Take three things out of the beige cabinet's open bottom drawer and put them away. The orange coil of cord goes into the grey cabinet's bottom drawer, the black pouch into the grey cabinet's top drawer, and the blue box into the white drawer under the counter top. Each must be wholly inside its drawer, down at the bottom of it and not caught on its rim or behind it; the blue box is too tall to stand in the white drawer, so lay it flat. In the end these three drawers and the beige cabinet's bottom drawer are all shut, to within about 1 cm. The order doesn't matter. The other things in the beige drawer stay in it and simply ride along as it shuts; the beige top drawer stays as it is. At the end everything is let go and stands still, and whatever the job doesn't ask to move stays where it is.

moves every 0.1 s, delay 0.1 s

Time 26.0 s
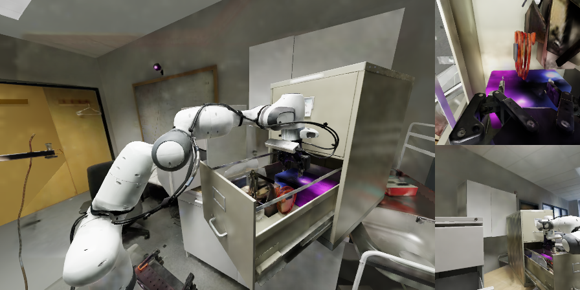C514 R583575398512599506455500589070e462529360

R499501502
hold
hold
hold
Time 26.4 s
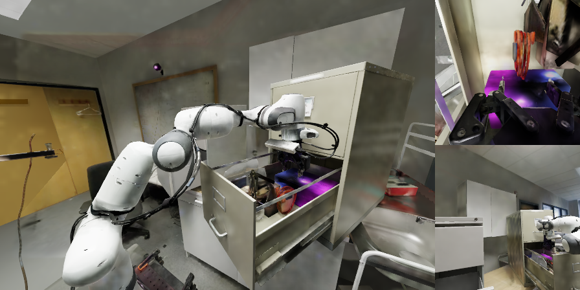C514 R583575399512599506455500589070e462529360

hold
R496514499
R494529498499502499500
R493533497
R490538497499503499495
R487534495499503499495
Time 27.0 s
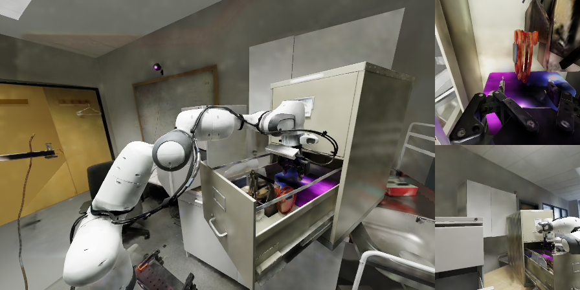C514 R583582399512599506455500589070e461529361

R487529494499503499500
R487524493
R489520493
R490516494
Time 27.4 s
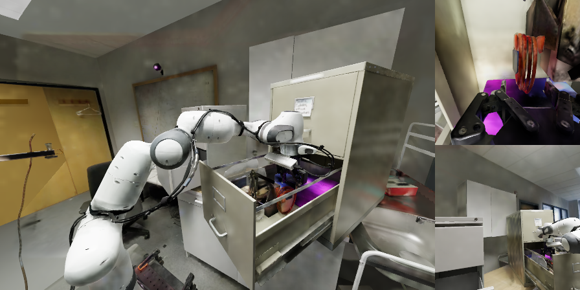C514 R582593399511599506456499590065e460527361

R491513495
R492509496
R492508496
R492507496
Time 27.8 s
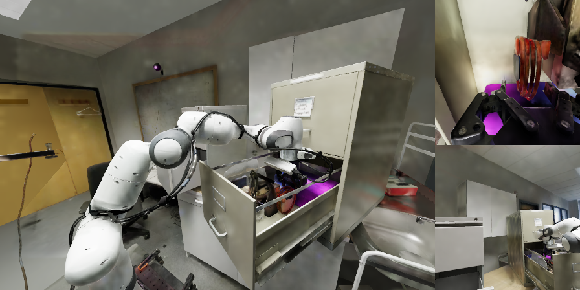C514 R582596399511599506456499590065e459527361

R493508497
R493509497
R493506497
R493503497
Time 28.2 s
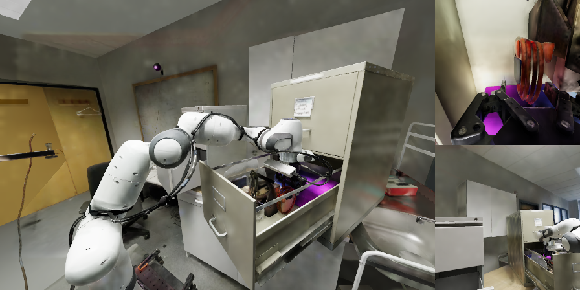C514 R582599398511599506457499590065e459526361

R494501497
R494499497
R493500497
R493502497499501500460
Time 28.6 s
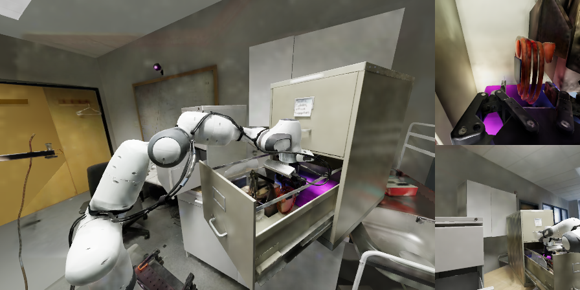C514 R582598399513599506456500590065e458526361

R494504497500501500460
R497505497500501501460
R499504498500501500460
R501502499500500500460
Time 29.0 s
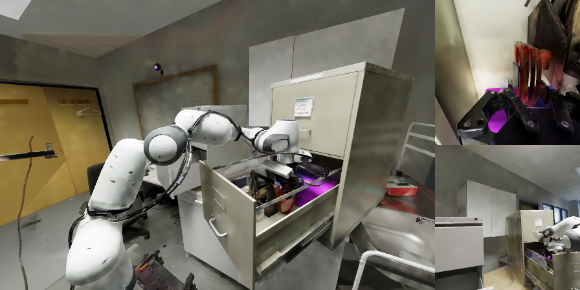C514 R580599398513599506457500590040e456524360

R502500500500500500465
R502500500500500500468
R502500500500500500468
R502500500500500500468
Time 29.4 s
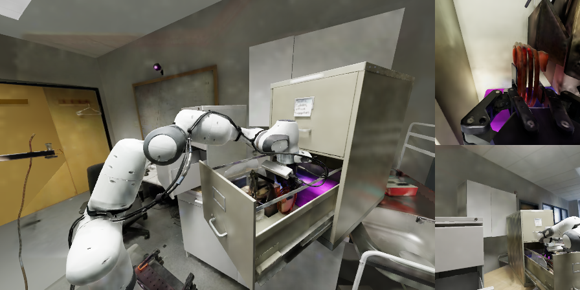C514 R580599398513599506457500590032e456524360

R502500500
R502500500
R502500500
R502500500
R502500500
R502500500
R502500500
R502500501
R502500501
R502500501
R502500501
R502500501
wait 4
